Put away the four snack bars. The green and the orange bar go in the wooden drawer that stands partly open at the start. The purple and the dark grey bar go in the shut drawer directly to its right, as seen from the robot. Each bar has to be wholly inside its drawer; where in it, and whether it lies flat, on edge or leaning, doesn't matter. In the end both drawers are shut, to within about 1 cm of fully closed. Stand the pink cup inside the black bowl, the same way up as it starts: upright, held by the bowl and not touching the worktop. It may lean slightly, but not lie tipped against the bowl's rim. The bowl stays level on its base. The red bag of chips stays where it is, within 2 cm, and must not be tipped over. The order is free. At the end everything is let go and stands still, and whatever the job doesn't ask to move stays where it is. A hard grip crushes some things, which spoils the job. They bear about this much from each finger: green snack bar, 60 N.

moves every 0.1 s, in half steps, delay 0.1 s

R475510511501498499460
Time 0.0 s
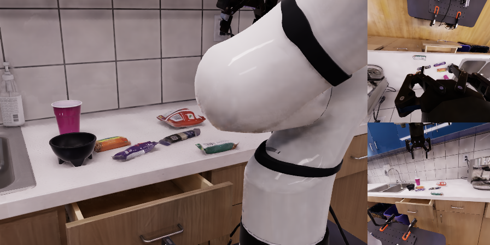C517 R530514454476596514419488443086e559449325

R449518523501496496460
R424526534501494496462
R410532540501494496472
R407534543501494496482
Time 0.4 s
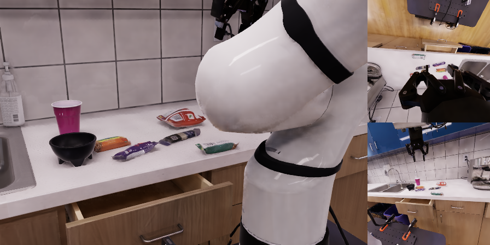C517 R524516456477596514420490441058e558448328

R408534544503494497492
R408532544503494497500
R411530544503496497500
R410528546503496497500
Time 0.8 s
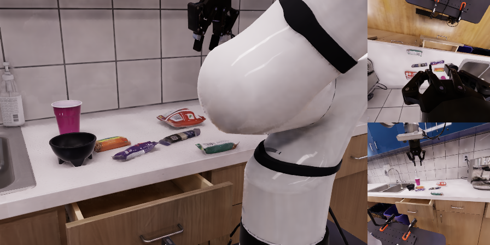C517 R511522461480597514423493437045e555444336

R410526549503496497500
R408524550501496496500
R408524550500494497500
R407524551500494497500
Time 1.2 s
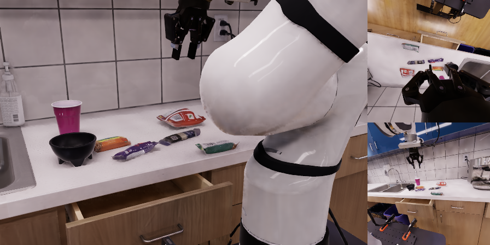C517 R498527466482597515425496434045e550441345

R408526553501496496500
R408526553501496496500
R406526553503496497500
R406526553503496497500
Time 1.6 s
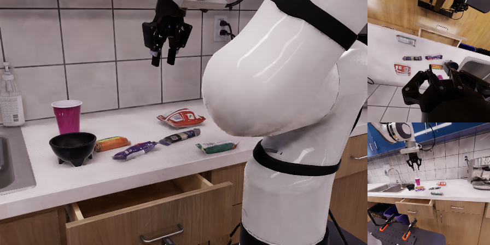C517 R486531471484598515428499431045e542439355

R406526553503496497500
R406528553501496496500
R404528551500494497500
R403528553501494499500
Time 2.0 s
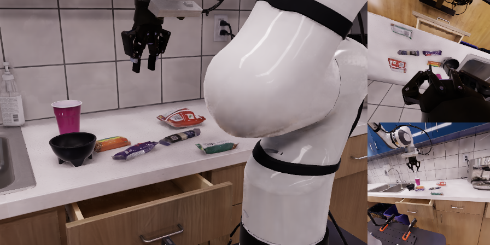C517 R473536477486598516431502428045e534439364

R404528554501496499500
R404528554503496497500
R404528554503496497500
R403528553503496497500
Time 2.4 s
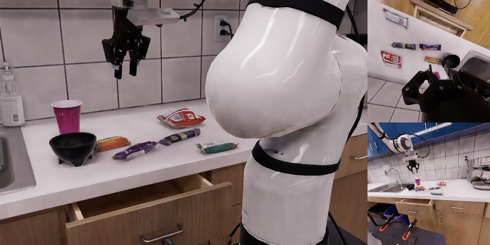C517 R460540483488598516434504425045e525441373

R403530553501496496500
R403530553501494496500
R404530554501494496500
R404530554503494494500
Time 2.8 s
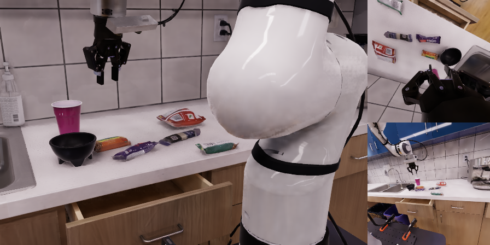C517 R447545488490598517437506422045e515445382

R406530553503496494500
R407530551503496494500
R407530551501496493500
R410530551501494493500
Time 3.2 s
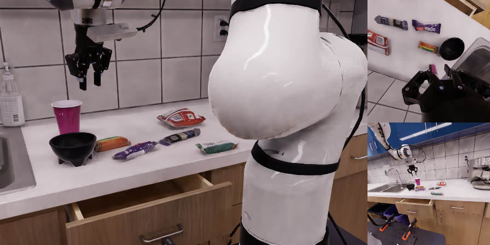C517 R433550494490598518440509420045e506451389

R411528550501494490500
R414528550501494490500
R421526548501496490500
R438520543501498490500
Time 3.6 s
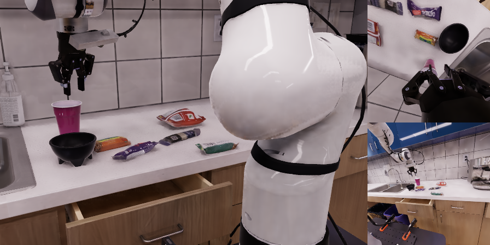C517 R420555499491598518444510418045e497459396

R448516538501498490500
R456512533503498492500
R461510528501498493500
R468508524501500493500
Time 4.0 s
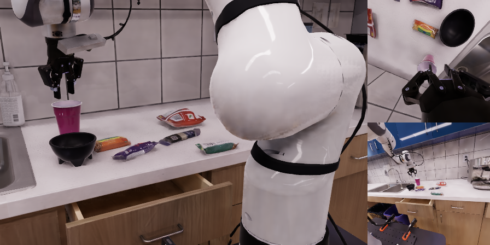C517 R412558504493598519446512417045e491466401

R473506521501500493500
R479504518501500493500
R482504516501500493500
R483504514501500493500
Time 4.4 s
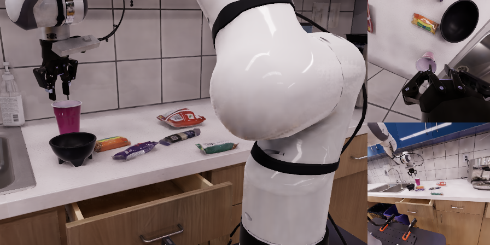C517 R408559506493598519447512416045e488471403

R483504514501500493500
R485504513
R490502510
R496500507
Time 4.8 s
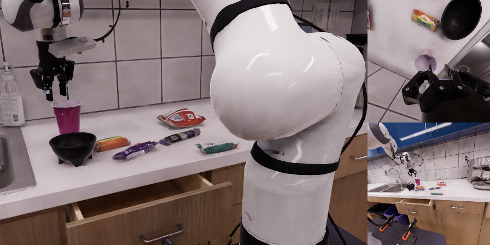C517 R406560507494598519448513416045e487474404

R500498506
R501496504
R503496503
hold
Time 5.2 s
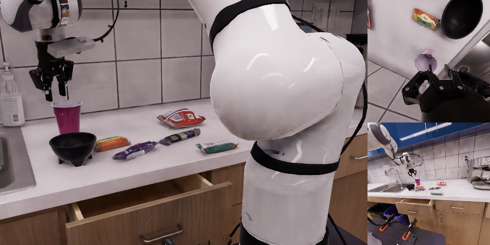C517 R405560508495598519448514416045e486475405

hold
hold
hold
hold
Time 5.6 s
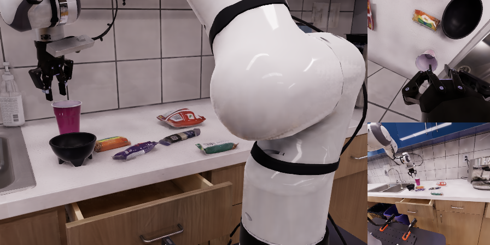C517 R405560508496598519448515416045e485476405

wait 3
R499520504
R496538507
R494548511
R493544513
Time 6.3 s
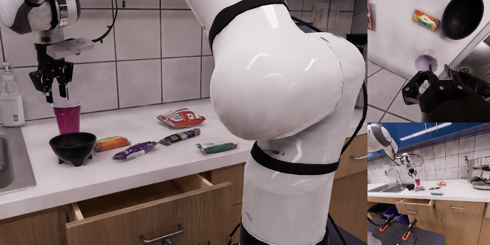C517 R406562508497598519448515416045e485477406

R490538516
R490530518503500506500
R490524518503500506500
R490522518503500506500
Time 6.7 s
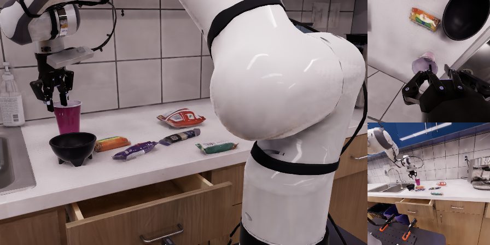C517 R405569508499598518448514416045e484480407

R490520518503500506500
R489520517504500507500
R489520517504500507500
R490516516503500506500
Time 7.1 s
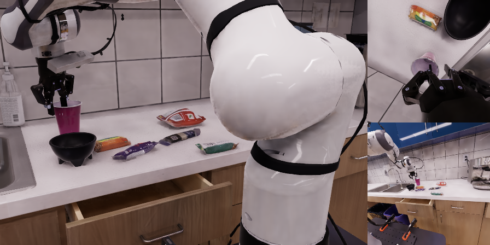C517 R405571509499598518448515416045e483482408

R492510514503500506500
R492504514503500506500
R493502513503500506500
R493500513503500506500
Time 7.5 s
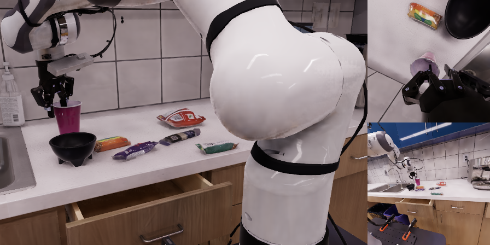C517 R405573509499598518448515416045e483483408

R494500511503500506460
R494502509503500506460
R496502504501500504460
R497502500500500503467
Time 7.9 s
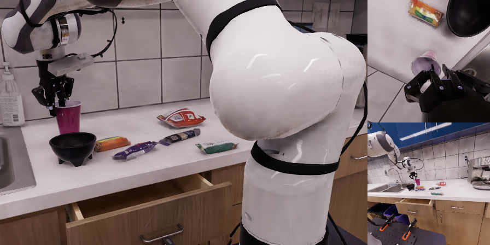C517 R404573511497598520448515416027e483483409

R499502496499500501477
R499500496499500501487
R501500496499500501495
R501500496499500501495
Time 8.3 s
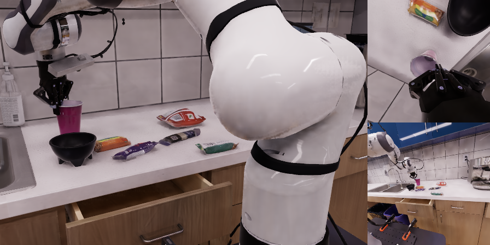C517 R404573511496598520448515416005e483484409

R501500496499500501495
R501502496
R501502496
R501502496
R501502496
R503502494
R501502493
R501502493
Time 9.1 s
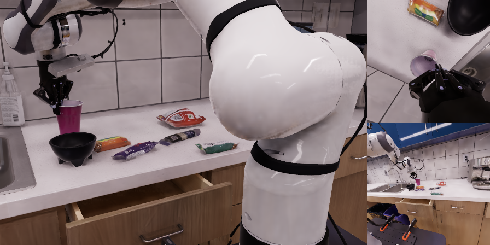C517 R404573511496598520447515416005e483484409

R503502494
R501502496
R501502496
R501502496
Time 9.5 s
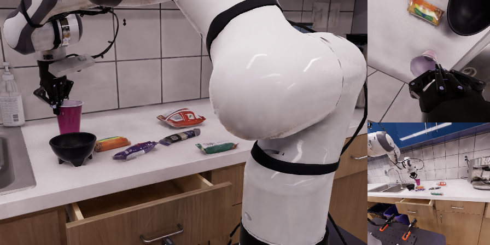C517 R404573511495598520447515416005e483483409

R501502496
R501502496
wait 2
R503454492
R506408486
R514390466
R522384449
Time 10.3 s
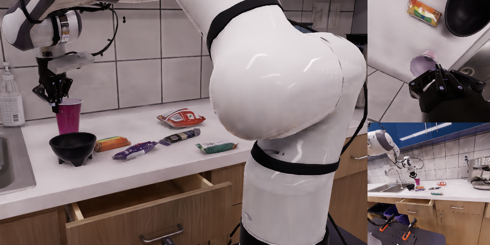C517 R404569509495598519448514416005e484480407

R534408429
R543432416
R550448412
R552454416506504497495
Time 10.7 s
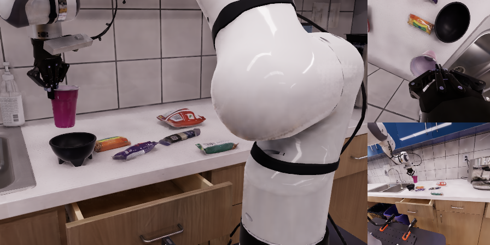C517 R406558499495598517449512415005e488469400

R550454421507504499495
R552452425510504499495
R552450428511504497495
R551450432513504499495
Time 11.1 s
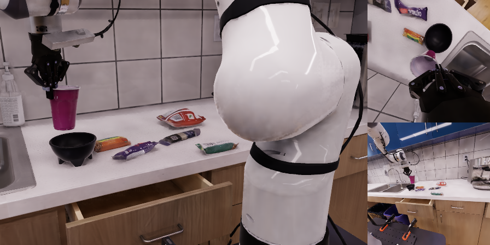C517 R411554484495599514449510414005e495458392

R539456457513504499495
R535462467513504499495
R530468476513504499495
R524474481514504500495
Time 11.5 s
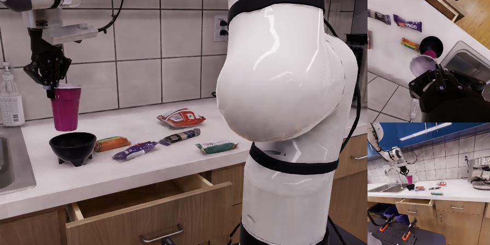C517 R416551472496599514449510414005e501451384

R520474489513504501495
R514480500513504501495
R510486510513504501495
R504488518514504500495
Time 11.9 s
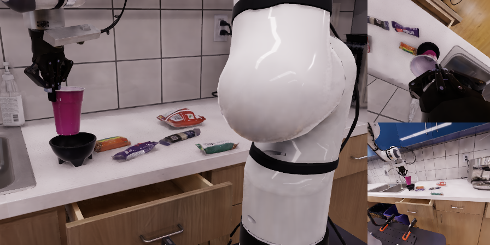C517 R419552466496599514449510414005e505448381

R502490521514504500495
R500490523514504500495
R499490524513504501495
R497486525513504501495
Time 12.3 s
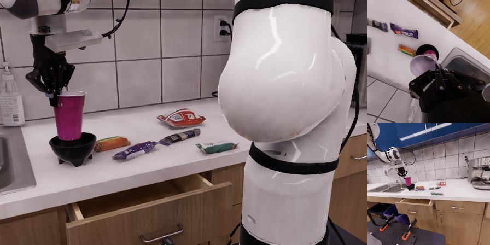C517 R420555464496599514449510414005e505447380

R496480527513504501495
R494476528513504501495
R493472530513504501495
R493470533513504501495
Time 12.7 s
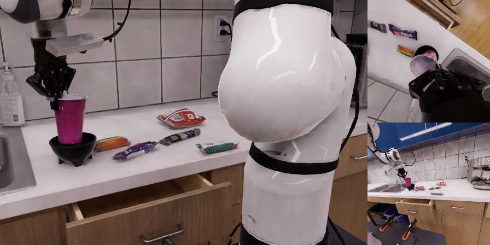C517 R421557463496599514449510415005e505447380

R493470533513504501495
R493470533513504501495
R494474528511502500495
R493482521507502499495
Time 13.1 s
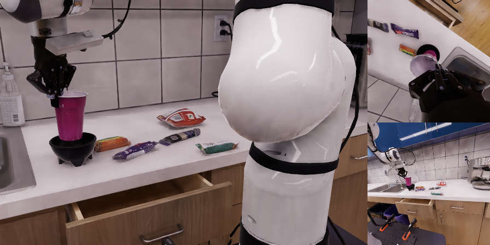C517 R421555465496598517448512416005e506447380

R494490514
R494498509
R497504506
R499506501
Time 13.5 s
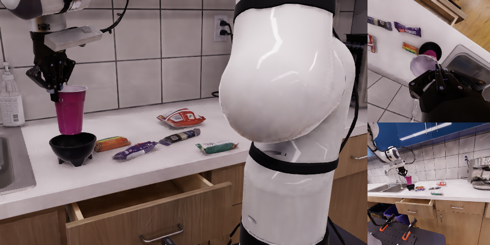C517 R420552467495598520447515416005e506447379

R499508501
R499506501
R499504501
hold
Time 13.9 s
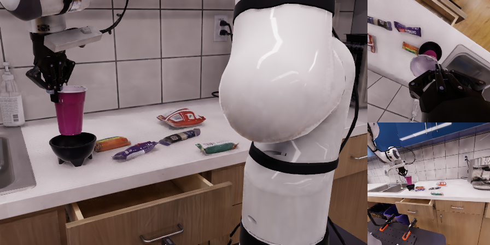C517 R420553468496598520447515416005e506447380

hold
hold
hold
hold
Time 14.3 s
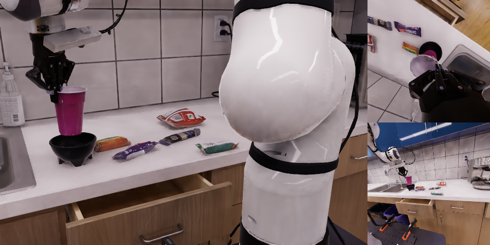C517 R420553468496598520447515416005e505447380

hold
hold
R503528497
R503550497
R503558497
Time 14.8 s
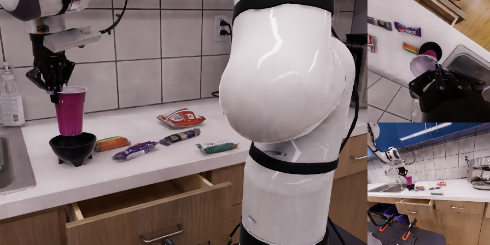C517 R420554468497598519447515416005e505448380

R500560500
R497554500
R499546501503498506495
R499538501503500506495
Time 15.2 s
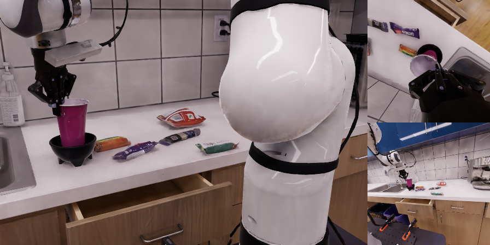C517 R421562467499598518448515416005e502449382

R499532501503500506495
R499528501503500506495
R499520501504500507495
R500518503504500507495
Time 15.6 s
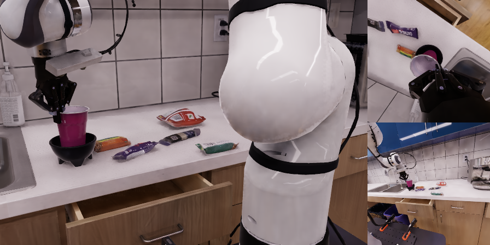C517 R420566467499598518448515416005e500451383

R501520501503500506495
R501522501503500506495
R501518501503500506495
R500514503503500506495
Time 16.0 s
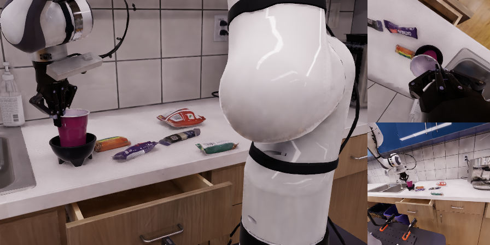C517 R420569467498598518448515416005e500451384

R500510500
R501510499
R501510499
R501510499
R501508499
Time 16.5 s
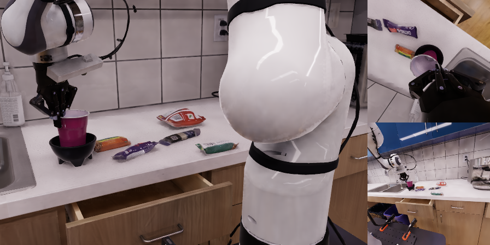C517 R420569467497598519448515416005e500451384

R503506497
R501504496
R501504496
R501504496
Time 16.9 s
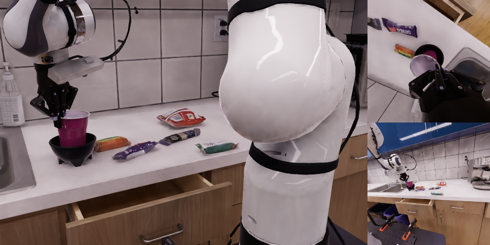C517 R420569468496598520448515416005e500451384

R501504496
R501504496
R501504496
R503504497
R503504497
R503504497
R503504497499500499531
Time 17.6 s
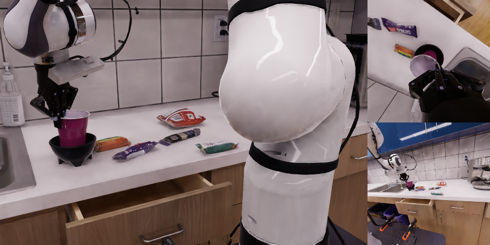C517 R420570467496598520447515416005e500451384

R503504497499500499531
R503504497499500499529
R497496503500500500519
R493490507501500501510
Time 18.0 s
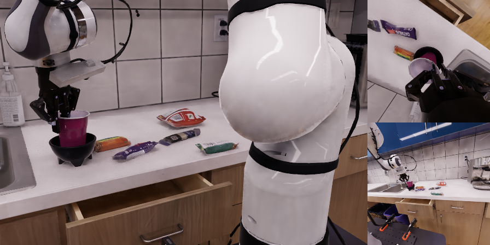C517 R421571466497598519448514416030e500451384

R493490507
R494490506
R496492504
R497494503
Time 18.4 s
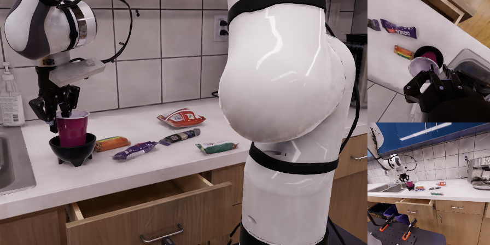C517 R421571467496598519447514416035e500451384

R499496501
hold
hold
hold
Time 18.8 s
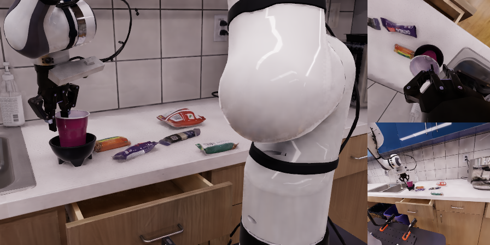C517 R420570467496598520447515416035e500451384

R506456491499504499500
R510410484496508499500
R537406477493516499536
R561420470490522499536
R583462464489524500533
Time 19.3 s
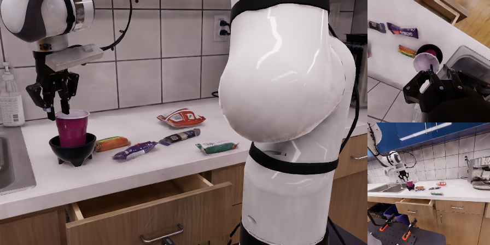C517 R421561467497598519443514419043e503449381

R597502458487524501523
R604526454487522501514
R604534451487522501505
R599532451487522504500
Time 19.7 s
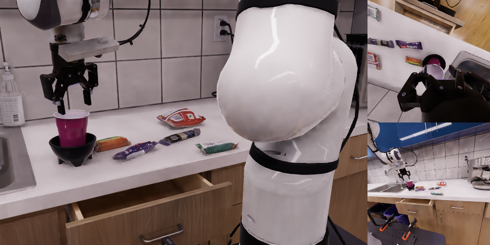C517 R434559464501599515435512425071e511445378

R593528451490522507500
R592526453492522509500
R590526454492522509500
R590526454490522510500
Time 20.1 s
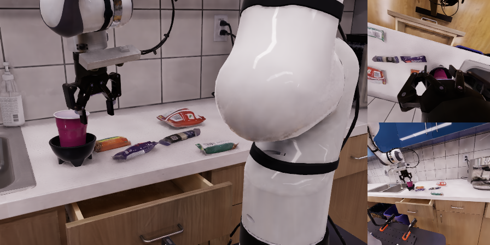C517 R449565460503599510427510432071e516443375

R587526454490522510500
R587526454490522510500
R586524456493522510500
R586526456493522510500
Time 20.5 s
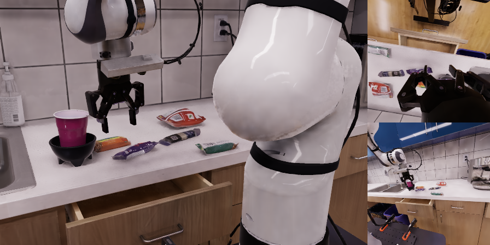C517 R463569456504600506420507440071e522441373

R586526456493524510500
R578538459493522510500
R566550461493522510500
R544568470496514510500
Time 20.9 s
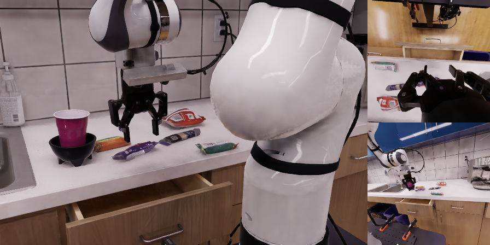C517 R476575452504600502414504449071e526440371

R525582477497510508500
R510594484499504507500
R503604494
R500608500
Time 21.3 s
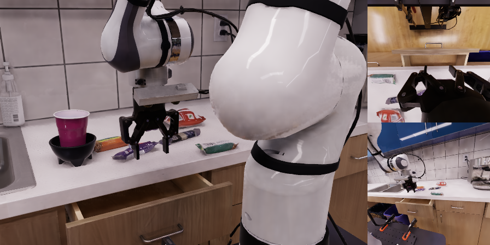C517 R481585448502600500411501453071e524441374

R499608501
R497604503
R499598504
R501588507
